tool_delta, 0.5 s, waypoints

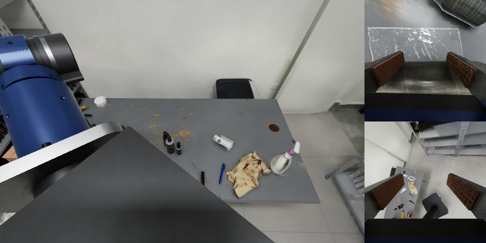R 573 238 -162, 37 81 46, 25 39 -89, 75. L -527 945 550, 2 100 -8, -93 -1 -36, 75. Base. Head 40 52. Camera 1007, -1 78 62, 100 1 0

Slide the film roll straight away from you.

R500500500 L475497500499501511500
